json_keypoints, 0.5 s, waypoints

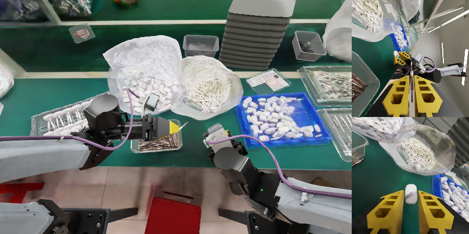R 258 -140 58, 89 9 -45, 32 -83 46, 21. L 244 8 147, 9 -98 -15, -27 -17 95, 5. Camera 61 -5 546, 48 2 -88, 1 -100 -2
{"right": {"points": [151.4, -151.3, 112.6, 251.1, -123.0, 48.7, 264.5, -157.2, 67.9]}, "left": {"points": [232.8, 126.4, 165.0, 240.3, 6.1, 158.7, 246.9, 10.3, 135.1]}}

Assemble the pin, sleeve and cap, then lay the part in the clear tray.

{"right": {"points": [146.0, -146.2, 139.0, 253.6, -120.8, 89.1, 265.0, -140.0, 116.2]}, "left": {"points": [233.1, 126.2, 165.7, 241.2, 6.3, 157.6, 246.7, 9.7, 138.6]}}
